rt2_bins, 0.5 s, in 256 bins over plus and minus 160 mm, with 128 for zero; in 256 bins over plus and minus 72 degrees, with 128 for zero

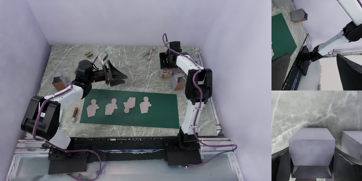R 499 -288 76, 57 4 -82, 7 -100 0, 63. L 300 9 248, 21 -97 -7, -28 -13 95, 87. Camera -160 24 952, 48 -9 -87, -8 -100 6

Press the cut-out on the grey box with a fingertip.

0 128 128 129 128 128 128 95 128 128 128 128 128 128 1
